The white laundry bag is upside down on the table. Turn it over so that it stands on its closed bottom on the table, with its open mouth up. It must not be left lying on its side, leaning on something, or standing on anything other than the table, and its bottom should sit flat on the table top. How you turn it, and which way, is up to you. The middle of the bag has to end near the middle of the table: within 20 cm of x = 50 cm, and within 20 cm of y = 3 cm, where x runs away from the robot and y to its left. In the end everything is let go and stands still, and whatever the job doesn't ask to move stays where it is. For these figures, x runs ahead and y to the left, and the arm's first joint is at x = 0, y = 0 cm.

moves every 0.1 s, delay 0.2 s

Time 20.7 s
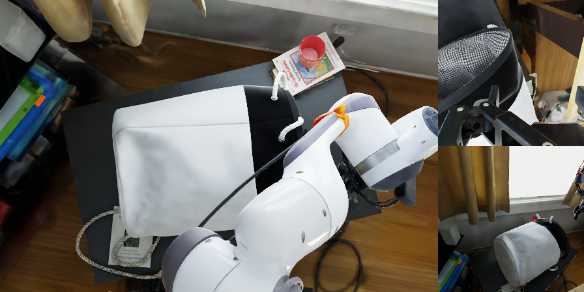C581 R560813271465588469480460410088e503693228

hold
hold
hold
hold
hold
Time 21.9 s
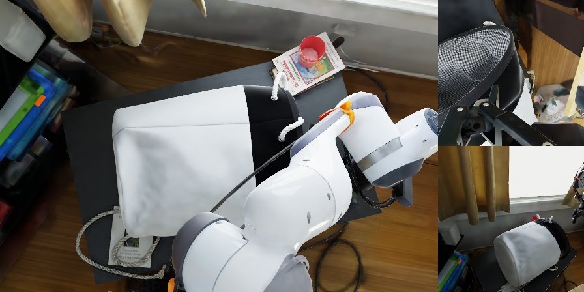C581 R560822270458584465483455412088e506700236

R507540501487498516500
R506532502489499515500
R506537500488499516500
R505540499486499518500
R504531500488499516500
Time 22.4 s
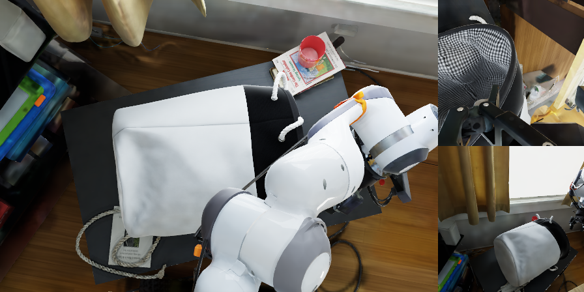C581 R561835270447572456491443418088e516718247

R501533500487499517500
R497534500486499518500
R486528501485500519500
R478523500484500518500
R482515500487500513500
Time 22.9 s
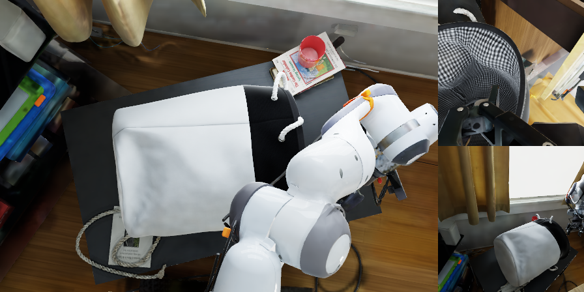C581 R560847269436555447503433426088e528737251

R481506500490500509477
R481498501493501505477
R480492501494502503480
R482490500494502502491
R481489498494502502479
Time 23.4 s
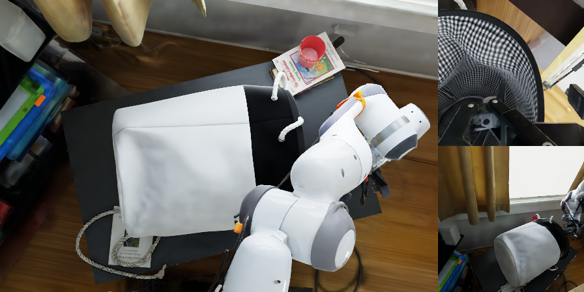C581 R553854269431542442513428432065e532750252

R481489496495503502479
R481488495495503502481
R482488495495503502492
R483488495496503501500
R483489496496504501500
